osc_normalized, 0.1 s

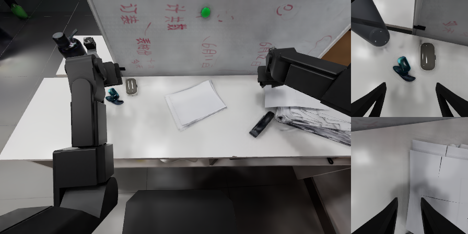R 654 -362 61, 17 -29 -94, -20 -95 25, 33. L 605 262 147, 55 12 -82, 22 -98 1, 74. Base. Camera 219 23 557, 50 0 -87, 0 -100 0

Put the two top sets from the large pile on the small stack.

[-0.007, -0.019, -0.063, -0.003, 0.011, -0.006, 0.34, 0.000, 0.000, 0.000, 0.000, 0.000, 0.000, -0.48, 0.000, 0.000, 0.000]
